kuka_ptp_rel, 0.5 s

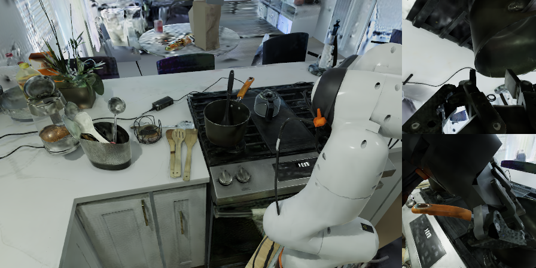R joints -66 0 -18 -125 23 164 -14, 65 -676 187, 16 -62 -77, 98 5 17, 39. Camera 8 440 758, 49 -61 -63, -78 -62 0

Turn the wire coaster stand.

PTP_REL {A1 4.07, A2 -10.30, A3 -1.45, A4 -4.75, A5 6.15, A6 -6.12, A7 -19.31}
GRIP(39.6)
